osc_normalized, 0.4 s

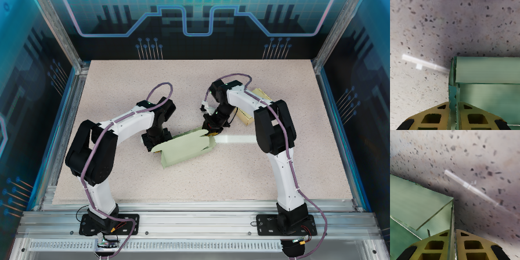R 345 -37 23, -30 45 -84, 31 -79 -53, 1. L 274 145 40, -3 -2 -100, 36 -93 1, 6. Camera -167 7 946, 50 0 -86, 0 -100 0

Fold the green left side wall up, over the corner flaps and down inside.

[-0.006, 0.025, 0.023, 0.044, 0.026, -0.013, 0.53, 0.005, 0.000, 0.011, 0.000, 0.000, 0.000, 0.99]
